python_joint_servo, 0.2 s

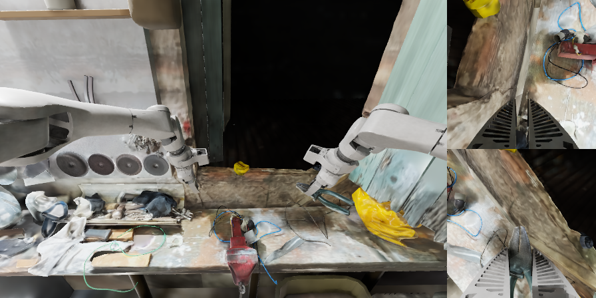R joints 20 -70 -71 -110 42 -68 27, 624 -328 198, 42 6 -91, 71 -64 29, 45. L joints -48 35 115 -80 -46 42 -40, 672 150 165, 25 -16 -96, -95 -21 -21, 23. Base. Camera 57 24 700, 88 0 -48, 0 -100 -1
right.servo_j([0.351, -1.222, -1.242, -1.917, 0.726, -1.193, 0.475])
right.gripper.move(0.045)
left.servo_j([-0.837, 0.611, 1.999, -1.388, -0.798, 0.726, -0.693])
left.gripper.move(0.023)
base.move(0.000, 0.000, 0.000)

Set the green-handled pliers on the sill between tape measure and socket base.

right.servo_j([0.473, -1.114, -1.396, -1.764, 0.477, -0.976, 0.699])
right.gripper.move(0.000)
left.servo_j([-0.861, 0.553, 2.096, -1.297, -0.648, 0.528, -0.862])
left.gripper.move(0.018)
